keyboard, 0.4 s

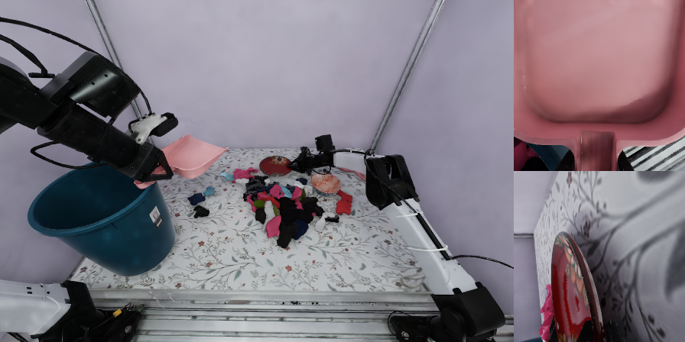R 151 562 702, -79 49 36, 51 86 -5, 7. L -210 264 314, 28 86 42, 85 -2 -52, 25. Camera 579, -1 64 77, 100 1 0

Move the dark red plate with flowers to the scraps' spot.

R> d12 r26 s4 e2 x7 L> d17 f22 s3 k3 q2 j1 x25
